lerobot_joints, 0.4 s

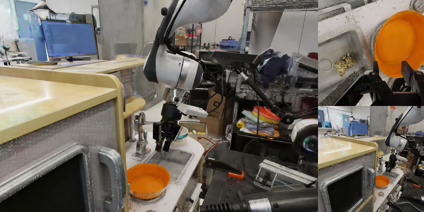R joints -13 46 -13 -108 48 140 -48, 548 -208 133, 10 34 -93, 26 90 36, 41. Camera 240 406 515, 44 -84 -31, -89 -46 0
{"j1.pos": -12.9, "j2.pos": 45.6, "j3.pos": -13.4, "j4.pos": -107.7, "j5.pos": 48.5, "j6.pos": 139.8, "j7.pos": -47.5, "grip.pos": 46}

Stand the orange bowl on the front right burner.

{"j1.pos": -12.9, "j2.pos": 46.5, "j3.pos": -13.4, "j4.pos": -107.1, "j5.pos": 47.5, "j6.pos": 140.1, "j7.pos": -47.2, "grip.pos": 46}
